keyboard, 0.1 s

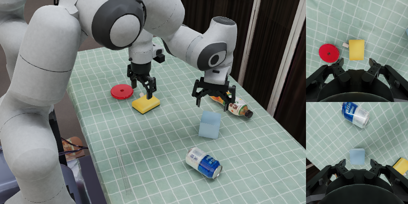R 209 778 926, 0 100 -1, -96 0 27, 85. L -44 816 1063, 0 100 0, 66 0 -75, 85. Camera 901, 0 63 77, 100 0 0

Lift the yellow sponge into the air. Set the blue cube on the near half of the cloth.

-
